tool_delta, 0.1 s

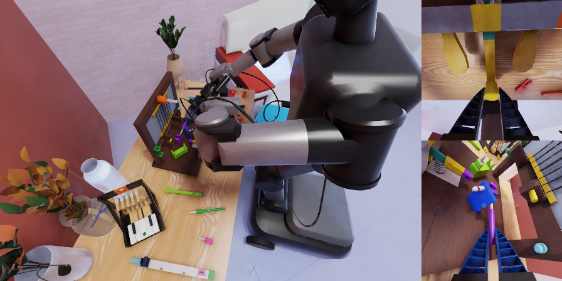R -141 742 639, -64 48 -60, -69 -70 17, 11. L 72 736 462, 12 99 -3, 25 0 97, 28. Camera 796, -1 83 56, 100 1 0

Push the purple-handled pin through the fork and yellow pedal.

R500500500500500500489 L508499499500500500472
